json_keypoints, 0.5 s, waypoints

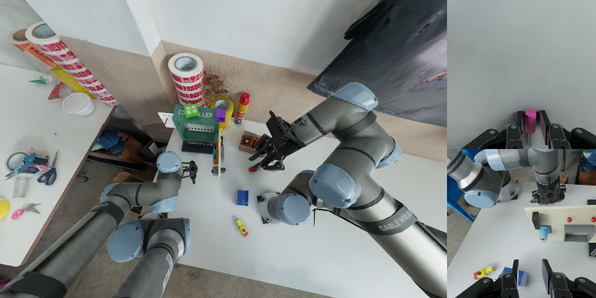R 181 -157 313, -19 59 -78, 97 -1 -24, 33. L 226 176 14, 2 13 -99, -100 -1 -2, 26. Camera 69 6 762, 37 -13 -92, -15 -99 7
{"right": {"points": [202.8, -227.9, 406.4, 154.9, -156.4, 318.8, 206.1, -156.8, 306.3]}, "left": {"points": [224.5, 160.0, 133.2, 203.3, 175.8, 13.9, 249.4, 176.4, 14.7]}}

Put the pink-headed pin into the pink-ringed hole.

{"right": {"points": [202.6, -227.9, 406.5, 154.6, -156.3, 318.9, 206.4, -156.8, 306.4]}, "left": {"points": [226.1, 159.8, 148.6, 218.2, 175.7, 29.5, 238.2, 175.9, 29.9]}}
